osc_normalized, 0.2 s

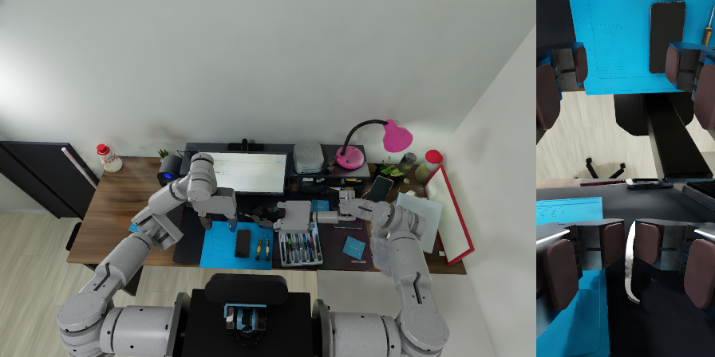R 568 41 29, 14 94 -30, 98 -17 -5, 16. L 437 164 178, 0 0 -100, -8 -100 0, 92. Camera -104 -39 1334, 57 1 -82, 3 -100 1

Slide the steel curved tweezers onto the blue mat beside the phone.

[-0.005, 0.046, 0.001, 0.000, 0.000, 0.000, 0.69, 0.005, 0.063, 0.027, 0.000, 0.001, -0.015, -0.85]
